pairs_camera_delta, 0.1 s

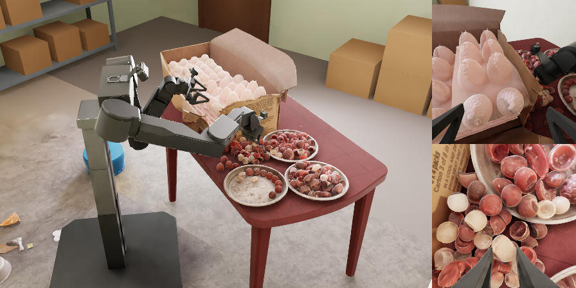R 178 -16 2032, 27 64 72, 69 40 -61, 27. L -48 -225 2016, 92 23 32, 14 57 -81, 99. Camera 1217, 0 -83 -56

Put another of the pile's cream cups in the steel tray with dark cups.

R: position x=+1 y=+0 z=-2 rotation rx=+0.6 ry=+0.3 rz=+0.7 grip=-5
